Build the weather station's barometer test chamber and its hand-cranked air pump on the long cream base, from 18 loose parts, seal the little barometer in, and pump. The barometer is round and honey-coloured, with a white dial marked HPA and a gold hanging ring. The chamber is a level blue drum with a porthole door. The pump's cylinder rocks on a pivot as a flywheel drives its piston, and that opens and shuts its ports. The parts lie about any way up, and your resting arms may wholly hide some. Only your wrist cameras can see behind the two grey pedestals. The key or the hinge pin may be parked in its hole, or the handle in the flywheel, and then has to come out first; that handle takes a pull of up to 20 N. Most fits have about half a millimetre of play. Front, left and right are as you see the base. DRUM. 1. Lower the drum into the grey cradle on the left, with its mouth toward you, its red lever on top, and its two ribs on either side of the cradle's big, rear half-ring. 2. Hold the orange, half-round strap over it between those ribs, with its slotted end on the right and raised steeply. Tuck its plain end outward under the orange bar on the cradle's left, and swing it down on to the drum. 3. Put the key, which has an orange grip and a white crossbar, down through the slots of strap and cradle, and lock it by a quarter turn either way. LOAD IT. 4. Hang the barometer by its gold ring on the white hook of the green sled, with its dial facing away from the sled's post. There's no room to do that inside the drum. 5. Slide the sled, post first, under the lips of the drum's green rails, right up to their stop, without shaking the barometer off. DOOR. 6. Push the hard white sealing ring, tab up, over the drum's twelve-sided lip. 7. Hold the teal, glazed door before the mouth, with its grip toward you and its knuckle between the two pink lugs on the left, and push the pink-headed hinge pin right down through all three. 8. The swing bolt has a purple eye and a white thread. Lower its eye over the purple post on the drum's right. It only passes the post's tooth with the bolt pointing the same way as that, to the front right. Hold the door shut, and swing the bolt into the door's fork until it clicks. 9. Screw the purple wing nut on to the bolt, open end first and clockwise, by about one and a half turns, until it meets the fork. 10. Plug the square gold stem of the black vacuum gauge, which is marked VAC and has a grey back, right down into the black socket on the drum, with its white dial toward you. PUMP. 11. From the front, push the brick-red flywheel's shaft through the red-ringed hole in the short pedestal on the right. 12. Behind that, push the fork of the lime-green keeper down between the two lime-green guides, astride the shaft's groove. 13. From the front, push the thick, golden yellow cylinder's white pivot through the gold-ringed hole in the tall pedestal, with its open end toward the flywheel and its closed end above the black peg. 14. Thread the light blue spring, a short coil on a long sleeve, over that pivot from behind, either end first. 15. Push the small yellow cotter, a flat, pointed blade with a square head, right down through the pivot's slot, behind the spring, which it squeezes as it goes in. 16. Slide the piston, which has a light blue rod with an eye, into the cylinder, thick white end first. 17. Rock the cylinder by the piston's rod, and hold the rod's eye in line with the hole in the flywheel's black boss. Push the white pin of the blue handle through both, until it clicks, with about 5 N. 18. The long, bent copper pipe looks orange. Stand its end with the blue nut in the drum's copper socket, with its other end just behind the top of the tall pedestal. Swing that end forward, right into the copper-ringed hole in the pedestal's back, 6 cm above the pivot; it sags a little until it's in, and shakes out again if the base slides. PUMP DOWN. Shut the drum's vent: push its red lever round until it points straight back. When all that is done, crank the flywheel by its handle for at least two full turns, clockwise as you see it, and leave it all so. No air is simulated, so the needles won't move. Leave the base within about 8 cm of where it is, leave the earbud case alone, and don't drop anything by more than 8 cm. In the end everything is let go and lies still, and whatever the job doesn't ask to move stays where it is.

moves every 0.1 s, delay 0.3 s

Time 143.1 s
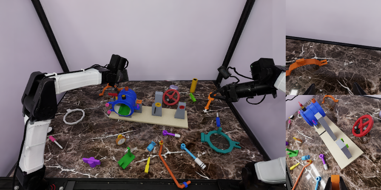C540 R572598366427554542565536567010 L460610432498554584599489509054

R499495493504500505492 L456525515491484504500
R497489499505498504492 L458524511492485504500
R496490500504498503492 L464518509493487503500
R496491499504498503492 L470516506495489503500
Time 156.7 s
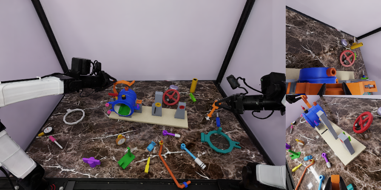C540 R574600360425547547565539565010 L460601403563545564568429483023

hold
hold
hold
L499501500
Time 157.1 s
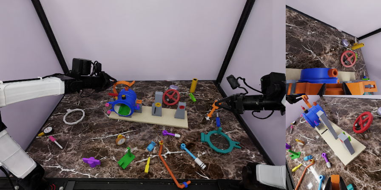C540 R574600360425547547565539565010 L459601404562545564568429483023

L499502500
L499502500
L499502500
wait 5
L497500501500499500490
L496500502
L497500501
hold
hold
hold
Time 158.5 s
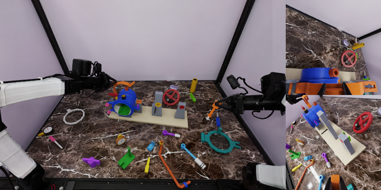C540 R574600360425547547565539565010 L459602403562545564568429484023

L499500500
L499502500
L499501501
L499500501
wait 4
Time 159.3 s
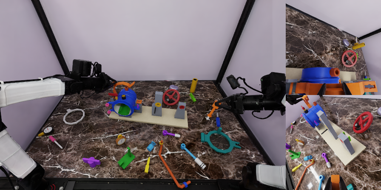C540 R574600360425547547565539565010 L459602403562545564568429484023

L498502501
L498505501
L498505501
L498504501
L499503501
L499503500
L499503500
L499503500
